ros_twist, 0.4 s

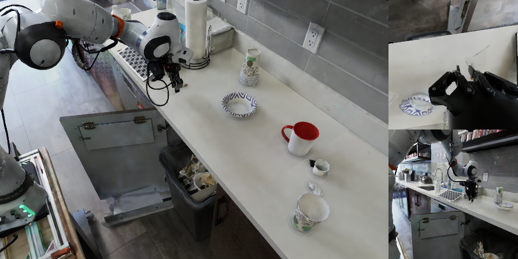R 699 135 55, 8 4 -100, 12 99 5, 34. Camera 249 -712 832, 37 56 -74, 84 -54 1

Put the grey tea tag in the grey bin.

twist: {linear: {x: 0.126, y: 0.103, z: -0.008}, angular: {x: 0.00, y: 0.00, z: 0.12}}
gripper: {position: 0.034}
